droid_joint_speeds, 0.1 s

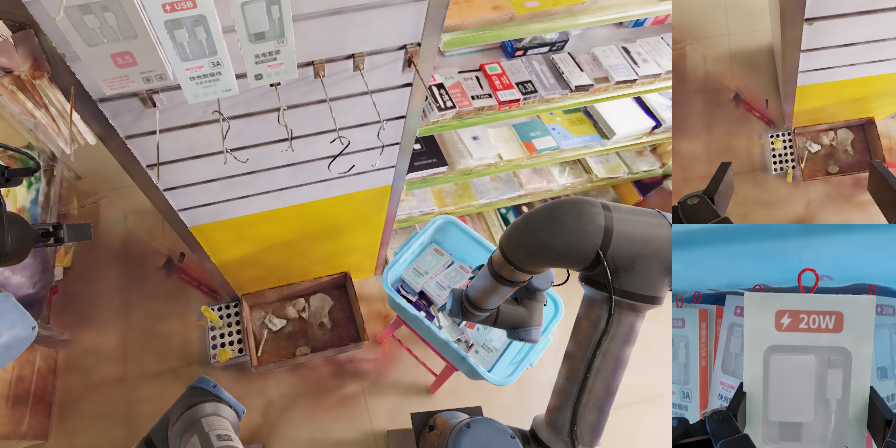R joints -108 -141 -132 15 96 35, 410 -539 667, 23 4 -97, -77 -60 -20, 75. L joints -44 -55 -110 -84 70 41, 380 369 1278, 48 0 -88, 1 -100 1, 88. Camera 55 -48 1869, 46 -4 -89, -9 -100 0

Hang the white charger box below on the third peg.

[0.00, 0.12, -0.01, -0.11, 0.00, 0.00, 0.15, 0.00, 0.00, 0.00, 0.00, 0.00, 0.00, 0.00]
